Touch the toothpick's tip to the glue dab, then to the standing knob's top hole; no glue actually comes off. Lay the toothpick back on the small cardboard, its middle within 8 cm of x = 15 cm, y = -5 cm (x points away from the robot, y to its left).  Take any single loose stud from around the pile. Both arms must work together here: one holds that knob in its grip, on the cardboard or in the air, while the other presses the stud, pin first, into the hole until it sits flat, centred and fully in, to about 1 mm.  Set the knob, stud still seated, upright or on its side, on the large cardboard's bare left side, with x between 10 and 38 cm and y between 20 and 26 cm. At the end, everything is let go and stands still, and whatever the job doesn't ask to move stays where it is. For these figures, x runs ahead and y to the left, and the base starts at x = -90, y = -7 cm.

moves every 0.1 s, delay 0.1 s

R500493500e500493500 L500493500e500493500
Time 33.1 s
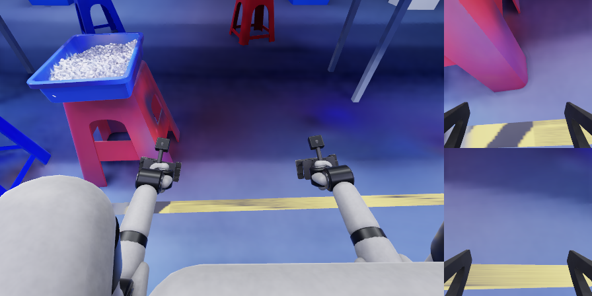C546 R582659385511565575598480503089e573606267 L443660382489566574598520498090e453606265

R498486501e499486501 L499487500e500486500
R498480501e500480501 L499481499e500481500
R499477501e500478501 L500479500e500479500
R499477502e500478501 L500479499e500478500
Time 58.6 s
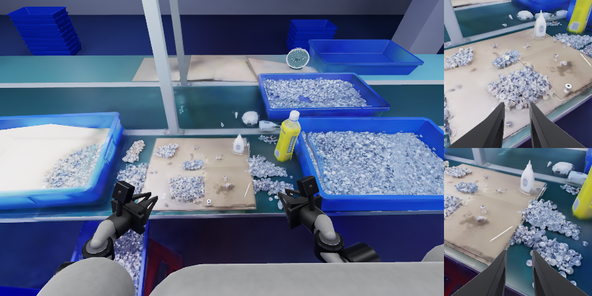C545 R548639342458533585590499544023e595601222 L454639336545529584588500452023e448601211

R495503504496488492500e525488522
R495502506496485490500e530484528
R494502506495483489500
R494506505494483488500
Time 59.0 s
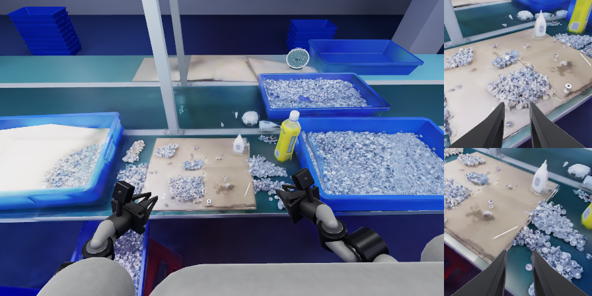C545 R545639344448542574579491561023e602597230 L454639336545529584588500452023e448601211

R494505505495483488500
R496505507495483488500
R497504507495483488500
R498503507495484488500e515480535
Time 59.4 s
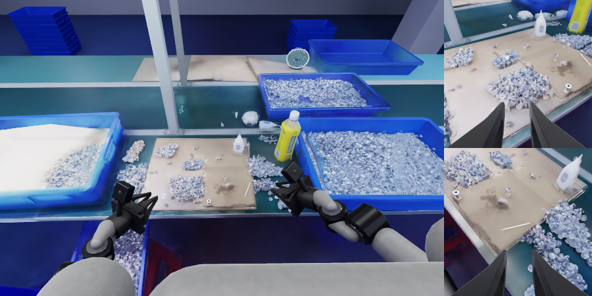C545 R541641346439555557560485578023e608591242 L454639336545529584588500452023e448601211

R498503507495484488500e512480534
R499504508495483487500
R499502509496484488500
R498502509496484488500
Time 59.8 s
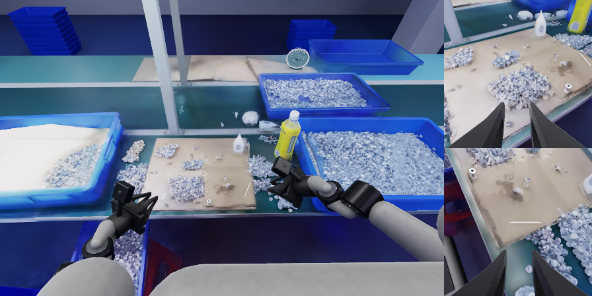C545 R540642348438568539537482591023e611585255 L454639337545529584588500452023e448601211

R496501508496484488500
R496501509496484489500
R496500509496485489500
R496500509496484489500
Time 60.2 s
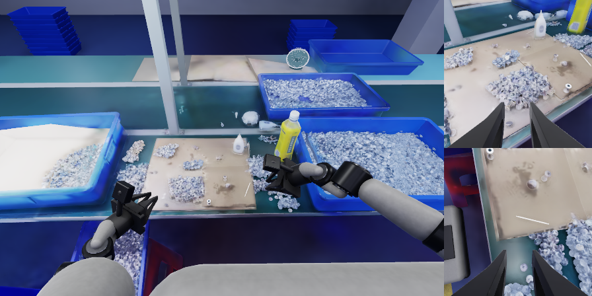C545 R538645351444580521513484598023e609581266 L454639337545529584588500452023e448601211

R493499509496483489500
R495499510496484489500
R493499508496484490500
R493499508496483490500
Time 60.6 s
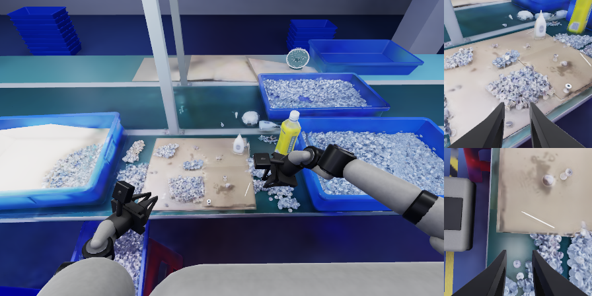C545 R536645353454589503488490599023e605578277 L454639337545529584588500452023e448601211

R493500507496483489500
R493501508498483489500
R493502508499483490500
R494506507501483491500
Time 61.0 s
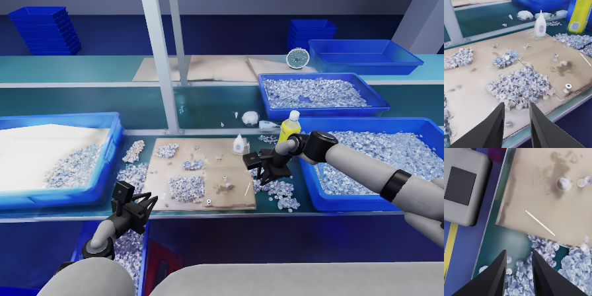C545 R533647356468594491464497593023e598576286 L454639337545529584588500452023e448601211

R494508506503483492500
R494510505504482493500
R494511505505482493500
R495511506505482493500
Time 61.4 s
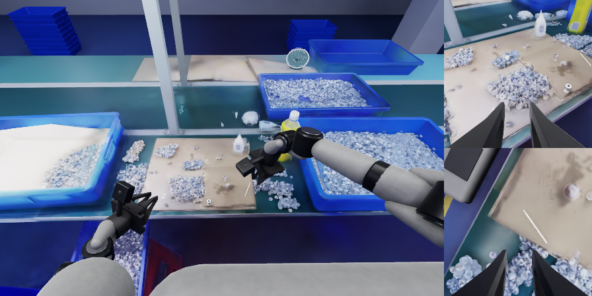C545 R531651358480598491441495581023e591575291 L454639337545529584588500452023e448601211

R494511506506482493500
R494511507506482493500
R493511507506482494500
R495505505504490496500
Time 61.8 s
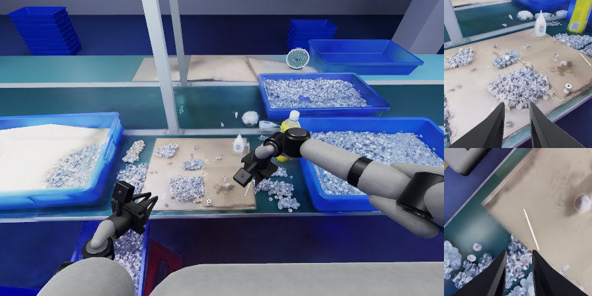C545 R529657361492600495422496563023e585575295 L454639337545529584588500452023e448601211

R496504504503491497500
R497506505504489496500
R497507504504489496500
R496503502502493498500
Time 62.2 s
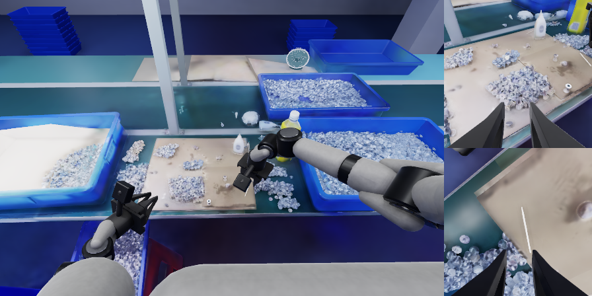C545 R528659362496600499414497551023e581574297 L454639337545529584588500452023e448601211

R498503503502494498500
R499504504503492497500
R498505503503491496500
R497503502502494498500
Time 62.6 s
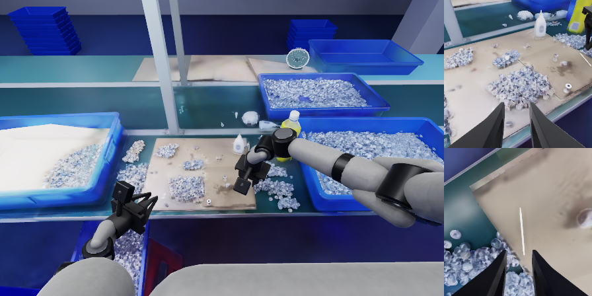C545 R527661363500600502410499543023e579574298 L454639337545529584588500452023e448601211

R498501502502496499500
R500502502502496498500
R501502501501497498500
hold
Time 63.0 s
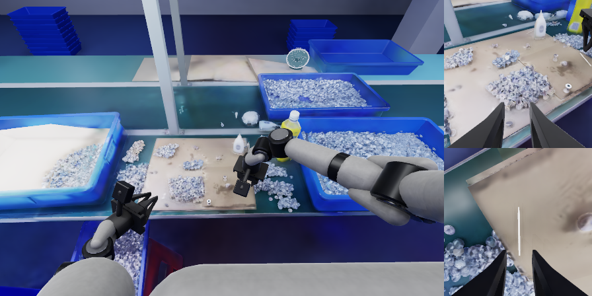C545 R527662364501600505408499538023e577574299 L454639337545529584588500452023e448601211

hold
hold
hold
hold
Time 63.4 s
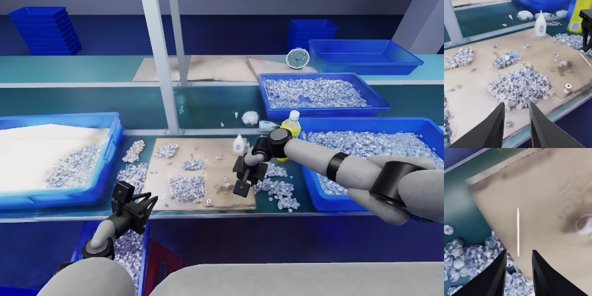C545 R527662364501600505408499538023e577574299 L454639337545529584588500452023e448601211

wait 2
R500501500
R500503500
R500505500
R500507500
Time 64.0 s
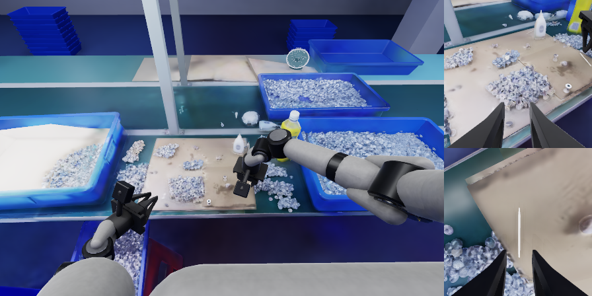C545 R527663364502600505407500537023e576574299 L454639337545529584588500452023e448601211

R500505500
R500506499
R500506501
R500504500
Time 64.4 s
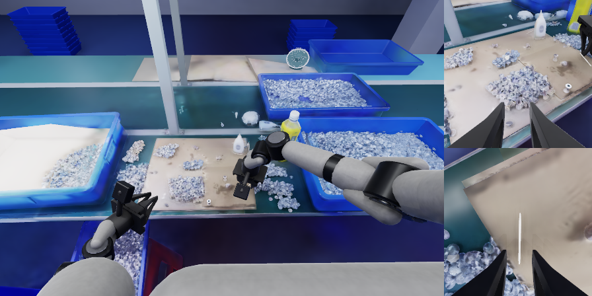C545 R527666364502600505407500537023e575575299 L454639337545529584588500452023e448601211

R499502499
R499502500
R499503501
R500503500
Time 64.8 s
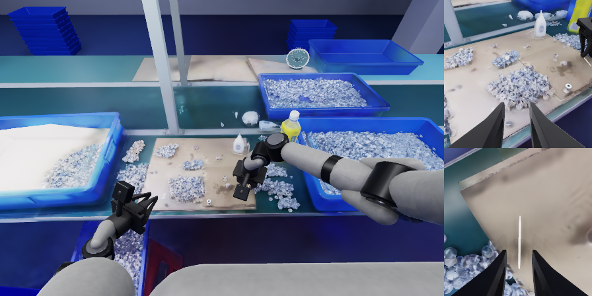C545 R527667364502600505407500537023e574575299 L454639337545529584588500452023e448601211

R500502500
R500502500
R500503500
R500503500
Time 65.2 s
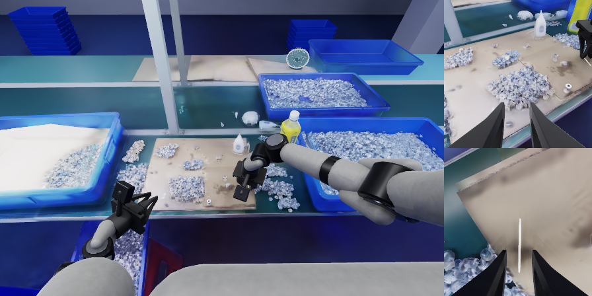C545 R527668364502600505407500537023e573575300 L454639337545529584588500452023e448601211

R500503500
R500503500
R499503500
R500500500500500500500
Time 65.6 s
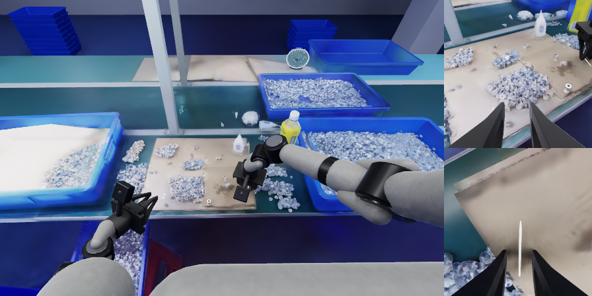C545 R527669364502600505407500536023e572575300 L454639337545529584588500452023e448601211

hold
hold
hold
R500501501500501500483
R500504500500500500483
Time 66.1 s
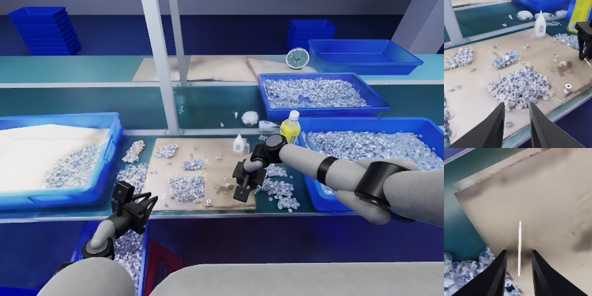C545 R526669364502600505407500536013e571575300 L454639337545529584588500452023e448601211

R501504499500500500487
R503503498
R502503498
R502503498
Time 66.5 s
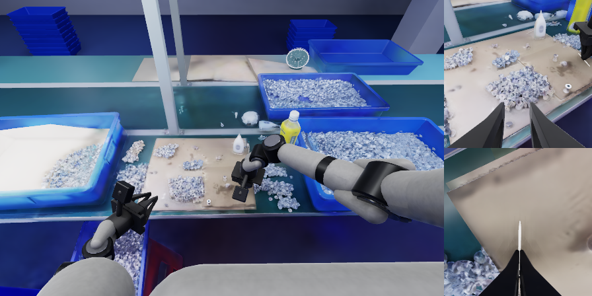C545 R526669365502600506406500535000e571575300 L454639337545529584588500452023e448601211

R502503498
R502497498
R502491498
R500484503502503498500
R495480508505506496500
R487481515509508495500
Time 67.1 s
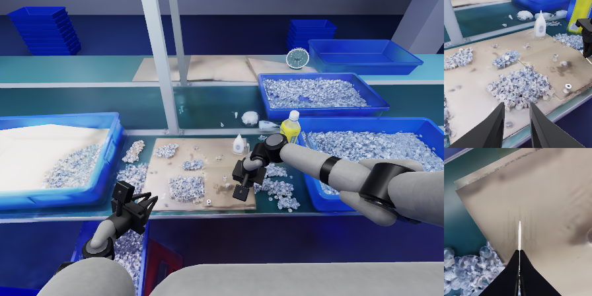C545 R526665366504600509408500539000e573575299 L454639337545529584588500452023e448601211

R484485517510509494500
R488491511507506495500
R487493507506504497500
R490495507506505496500
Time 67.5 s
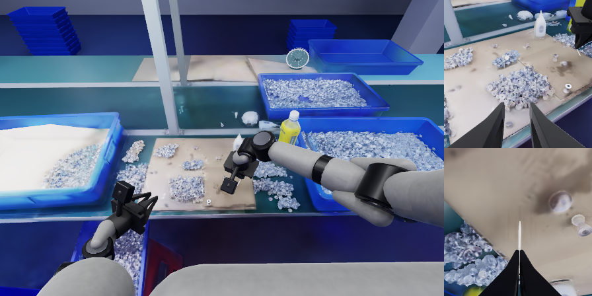C545 R520661371511597520412500548000e571576299 L454639337545529584588500452023e448601211

R491495506505505496500
R490495505504504497500
R493496504503503498500
R497501502502503497500
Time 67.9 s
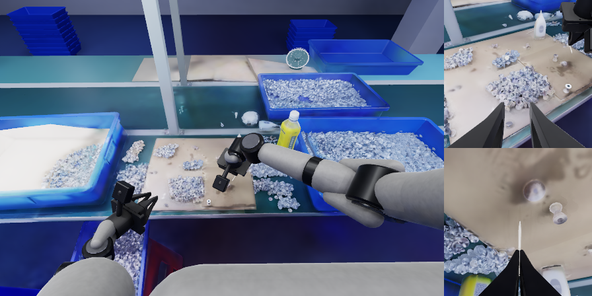C545 R516658374515595527414499552000e567577300 L454639337545529584588500452023e448601211

R498503501502504497500
R496503500502504498500
R497504499
R500505498
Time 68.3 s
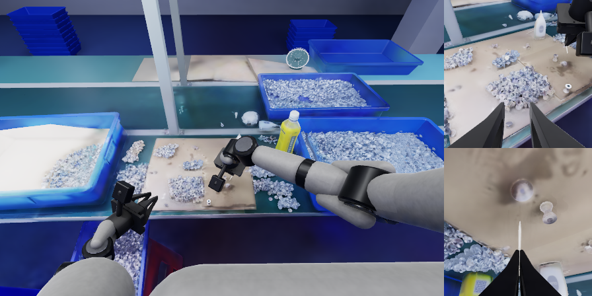C545 R514659375518594529416499555000e565577299 L454639337545529584588500452023e448601211

R502504498
R502502499
hold
hold
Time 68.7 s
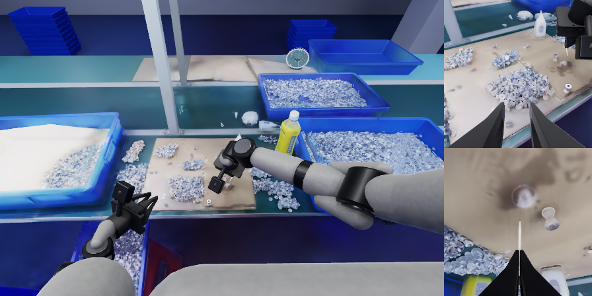C545 R515661375518594528416500555000e564578299 L454639337545529584588500452023e448601211

hold
R500501499
R499502498
R497503497
R497504497
R497505497
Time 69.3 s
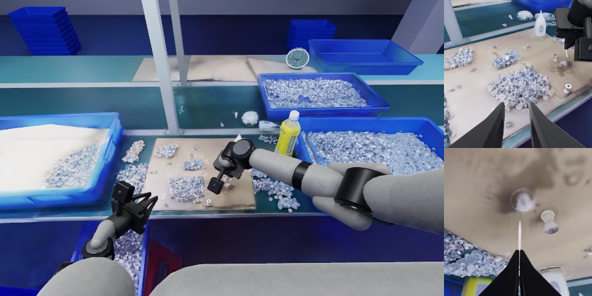C545 R514662374519594528417500555000e563578299 L454639337545529584588500452023e448601211

R496504497
R497503498
R498502499
R500502500
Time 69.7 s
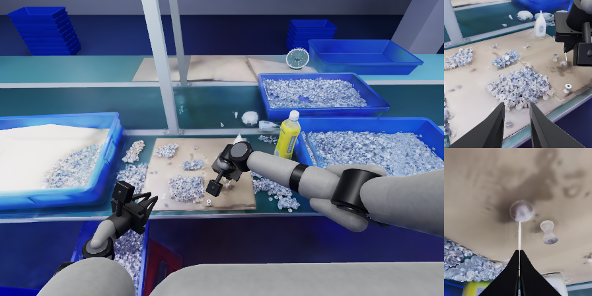C545 R513663373519594528417501555000e562579299 L454639337545529584588500452023e448601211

R500502501
R499502501
R499502500
R499502500
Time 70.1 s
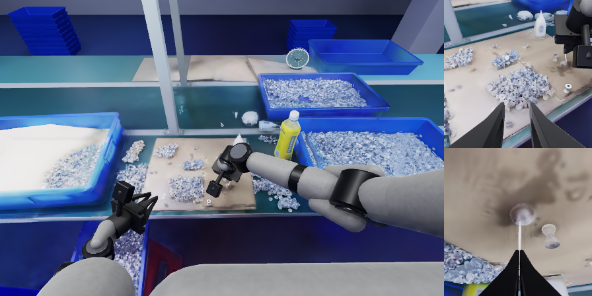C545 R513664373519594528417501555001e561579299 L454639337545529584588500452023e448601211

R500502500
R500502500
R500500500
hold
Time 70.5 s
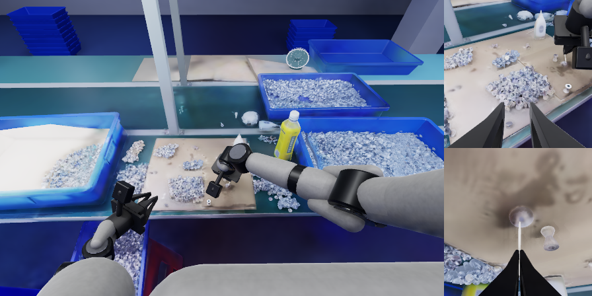C545 R513665373520594528417501555001e561579299 L454639337545529584588500452023e448601211

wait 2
R498495499
R498489499
R492484491
R486482483
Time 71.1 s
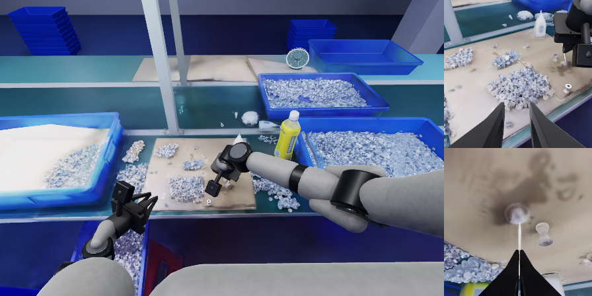C545 R512662372518594529417499555001e563579298 L454639337545529584588500452023e448601211

R479488476
R479494476
R481499476
R489499484
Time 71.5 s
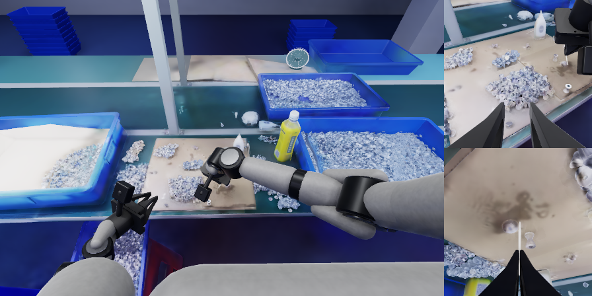C545 R503659363518594529417500555001e564581297 L454639337545529584588500452023e448601211

R490497488
R490497489
R489498488
R491498490500501500500
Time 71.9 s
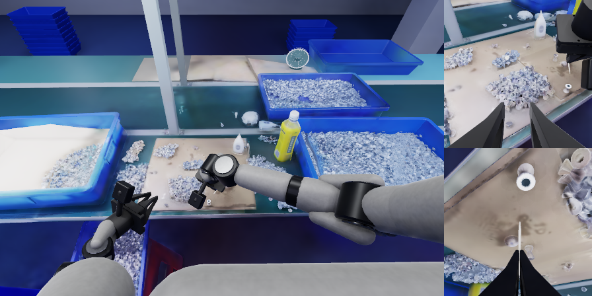C545 R500659359518594528417500555001e563582296 L454639337545529584588500452023e448601211

R494497493e498495502
R495498494e498494504
R495498497
R497501498
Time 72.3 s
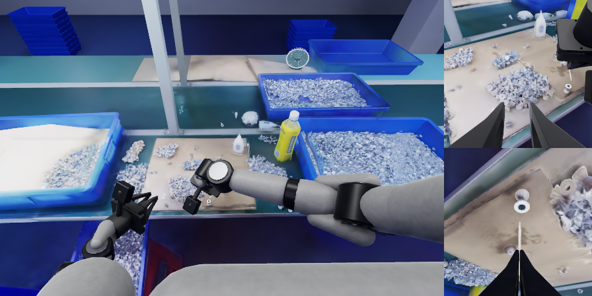C545 R497658356518594529417499555001e562582296 L454639337545529584588500452023e448601211

R499502498
R500502498
R500503498
R501503499
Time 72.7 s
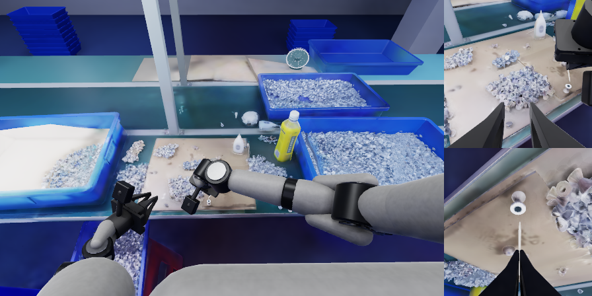C545 R497659355519594528417500556001e562582296 L454639337545529584588500452023e448601211

hold
hold
Re499494503
Re500494503
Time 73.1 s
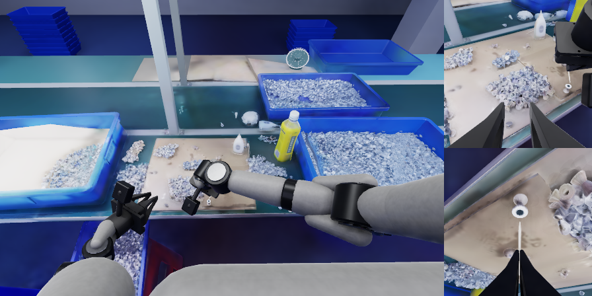C545 R497660355519594528417500556001e561582296 L454639337545529584588500452023e448601211

hold
R499498501
hold
hold
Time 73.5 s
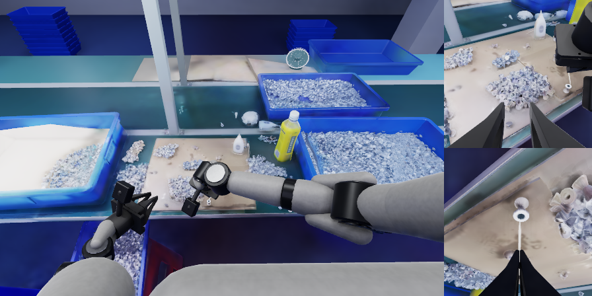C545 R497660355519594529417500556000e561581296 L454639337545529584588500452023e448601211

hold
hold
hold
hold
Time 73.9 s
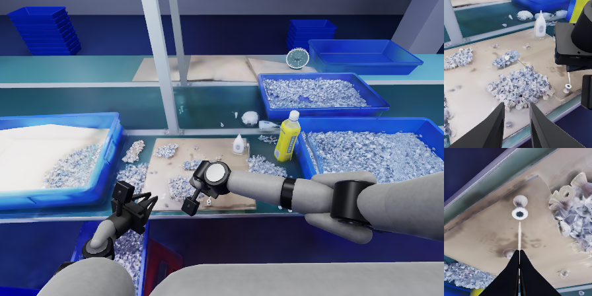C545 R497660355519594528417500556000e561581296 L454639337545529584588500452023e448601211

R500500500
hold
R500501500
R500502500
R500502499
R500502499
R500502500
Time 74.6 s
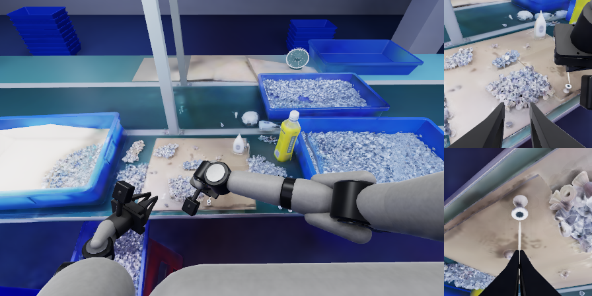C545 R497661356519594529417500556000e561581296 L454639337545529584588500452023e448601211

R500503499
R499503499
R499503499
R499503499
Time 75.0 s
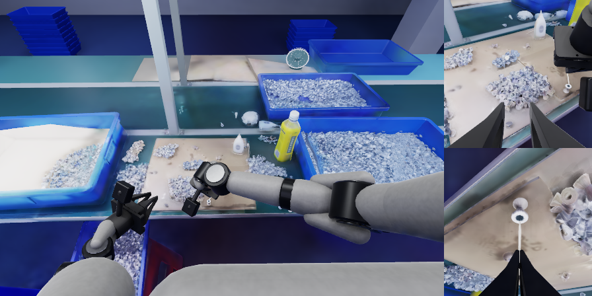C545 R497662355519594528417500556000e560581296 L454639337545529584588500452023e448601211

R500503499
R500502498e499496502
R500502499e499496502
hold
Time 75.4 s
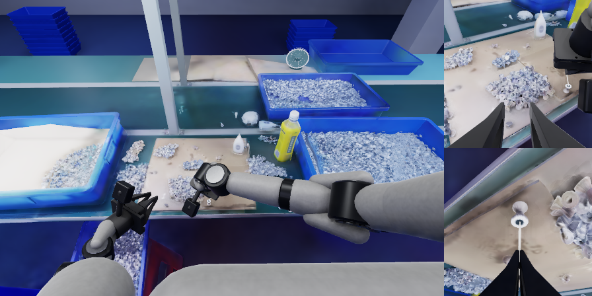C545 R497663356519594529417500556000e560581296 L454639337545529584588500452023e448601211

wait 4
R500501499
R500502499
R500502499
R501502499
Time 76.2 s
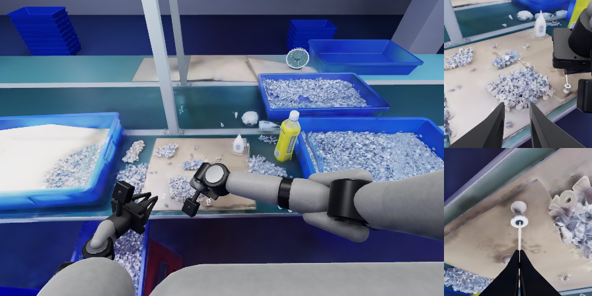C545 R496663356519594529417499556000e560581297 L454639337545529584588500452023e448601211

R501502499
R501501499
R500501498
hold
hold
R500501498
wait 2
R500499499
R500498500
R501494501
R502490502
R508489505498501502500
R512489507497503503500
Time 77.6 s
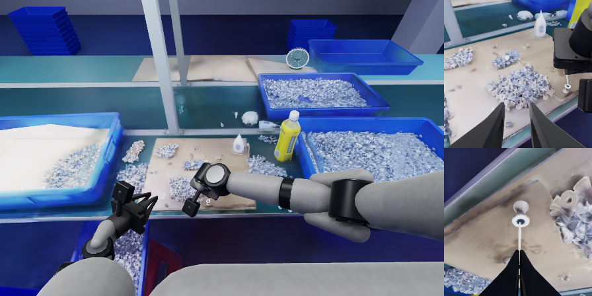C545 R497662355517595527417499556001e562580297 L454639337545529584588500452023e448601211

R525493512494506505500
R533498512492508507500
R526498511495506505500
R524500509494506506500
